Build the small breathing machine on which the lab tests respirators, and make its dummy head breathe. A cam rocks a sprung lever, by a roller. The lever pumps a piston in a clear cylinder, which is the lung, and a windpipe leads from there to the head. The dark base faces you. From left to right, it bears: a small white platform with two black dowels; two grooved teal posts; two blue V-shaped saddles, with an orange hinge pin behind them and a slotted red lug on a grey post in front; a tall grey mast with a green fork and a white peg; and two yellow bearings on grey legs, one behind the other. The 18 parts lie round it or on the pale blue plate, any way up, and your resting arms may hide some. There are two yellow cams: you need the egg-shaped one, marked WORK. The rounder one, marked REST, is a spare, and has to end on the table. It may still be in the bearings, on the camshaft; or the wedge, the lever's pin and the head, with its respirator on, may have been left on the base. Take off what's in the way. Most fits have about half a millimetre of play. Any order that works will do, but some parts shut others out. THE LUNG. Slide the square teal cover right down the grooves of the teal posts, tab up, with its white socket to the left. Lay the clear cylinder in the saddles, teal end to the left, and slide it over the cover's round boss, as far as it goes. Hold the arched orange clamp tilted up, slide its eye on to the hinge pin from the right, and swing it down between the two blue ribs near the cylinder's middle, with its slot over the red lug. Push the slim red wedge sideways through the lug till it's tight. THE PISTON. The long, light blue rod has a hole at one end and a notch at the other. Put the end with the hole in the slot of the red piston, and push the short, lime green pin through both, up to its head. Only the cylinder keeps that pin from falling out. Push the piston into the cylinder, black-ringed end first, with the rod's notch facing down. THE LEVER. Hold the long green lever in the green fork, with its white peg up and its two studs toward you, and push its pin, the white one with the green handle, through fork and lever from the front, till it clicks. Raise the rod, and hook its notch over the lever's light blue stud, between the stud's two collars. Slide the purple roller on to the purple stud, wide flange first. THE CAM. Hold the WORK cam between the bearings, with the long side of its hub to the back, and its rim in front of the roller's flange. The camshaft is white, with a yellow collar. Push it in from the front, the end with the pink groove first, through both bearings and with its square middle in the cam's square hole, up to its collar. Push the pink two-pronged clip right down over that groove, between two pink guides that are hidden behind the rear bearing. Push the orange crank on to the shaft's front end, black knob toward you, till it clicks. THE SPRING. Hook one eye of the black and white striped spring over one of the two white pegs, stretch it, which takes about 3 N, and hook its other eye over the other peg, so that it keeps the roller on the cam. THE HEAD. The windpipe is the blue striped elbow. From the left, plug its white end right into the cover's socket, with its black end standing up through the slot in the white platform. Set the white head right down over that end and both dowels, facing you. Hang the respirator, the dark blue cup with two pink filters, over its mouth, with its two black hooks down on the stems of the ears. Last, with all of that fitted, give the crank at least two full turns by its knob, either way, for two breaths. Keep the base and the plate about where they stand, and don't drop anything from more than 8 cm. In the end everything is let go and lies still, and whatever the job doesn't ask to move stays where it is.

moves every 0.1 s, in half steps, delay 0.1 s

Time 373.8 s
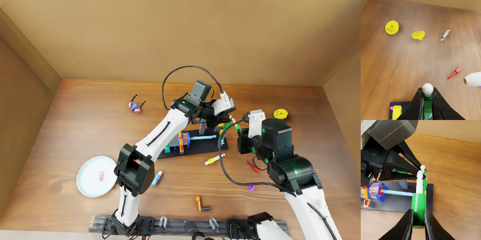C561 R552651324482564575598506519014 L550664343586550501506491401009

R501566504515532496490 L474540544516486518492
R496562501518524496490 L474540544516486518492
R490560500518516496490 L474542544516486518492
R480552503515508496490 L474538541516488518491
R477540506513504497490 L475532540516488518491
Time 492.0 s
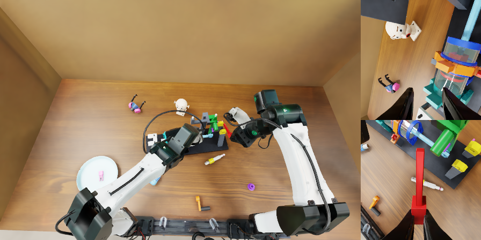C561 R547663320461591511568520571011 L495678335504572570535564432031

R487492487504472479490 L440446492497484480500
R487502493501472479490 L442440495498484478500
R494508502499480483490 L467446500504490482500
R492512503501480482490 L466442499505490481500
R490508503504478482490 L454448493499486480500
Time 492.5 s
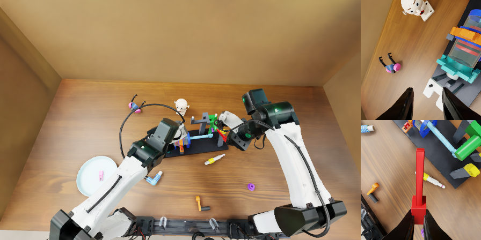C561 R544662317469595507557513581011 L482672333502574567548558435031

R484504500505474481490 L439444490498482478500
R482506504505472481490 L440436492503480475500
R483512508505470478490 L440438489503480475500
R483514511504472479490 L446444487501482476500
R481518518507472479490 L446446484501482476500
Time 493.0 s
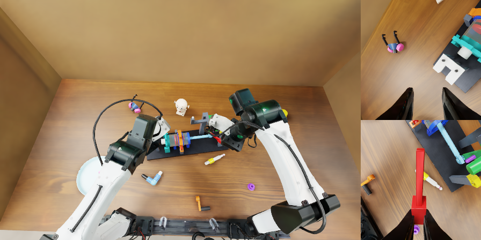C561 R538663316477597504542506590011 L465665329498577564565549442031

R474520526510470477490 L445444482503480475500
R477518526509472480490 L455448485504484476500
R473524534511472478490 L456446484506482475500
R470530536513470477490 L453446479504480473500
R475528533509474480490 L464452483505484478500
